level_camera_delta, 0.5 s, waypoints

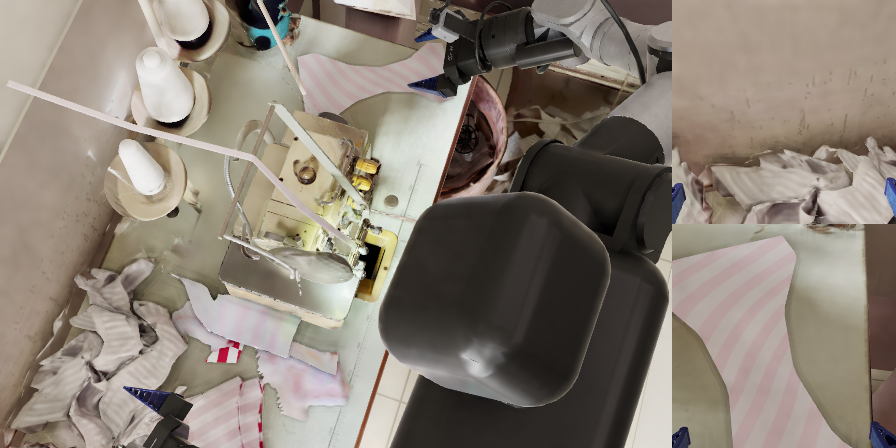R 146 1212 678, -79 60 14, 17 0 99, 92. L -310 1041 34, -83 24 51, 52 -1 85, 103. Camera 1275, 0 96 29, 100 0 0

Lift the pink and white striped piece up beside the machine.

R458545497498499493499
